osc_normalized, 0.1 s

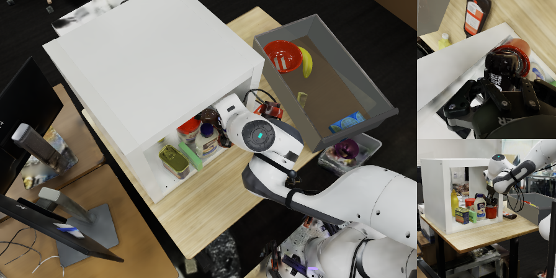R 518 35 151, 53 -24 -81, -47 72 -52, 53. Camera 172 392 1031, 34 -28 -90, -64 -76 -1

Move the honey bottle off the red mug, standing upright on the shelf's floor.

[-0.017, 0.002, 0.031, 0.014, -0.028, -0.026, 0.71]
